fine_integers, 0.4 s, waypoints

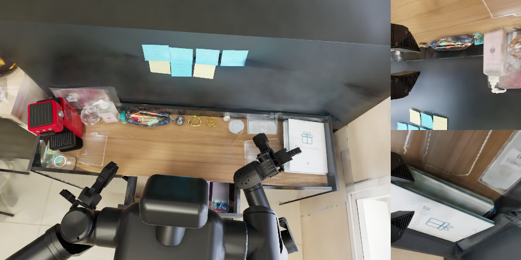R 360 -477 55, 36 -61 -70, 35 -61 71, 48. L 228 286 128, 90 -42 -13, 12 -5 99, 32. Camera 19 -48 1214, 34 1 -94, 8 -100 2
35998,-47714,5489,22869,6093,2595,4754,22789,28594,12842,14976,9594,8291,3180

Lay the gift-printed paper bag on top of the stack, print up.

34303,-44877,8141,22945,6093,2591,4886,22792,28599,12835,14984,9550,8416,3206
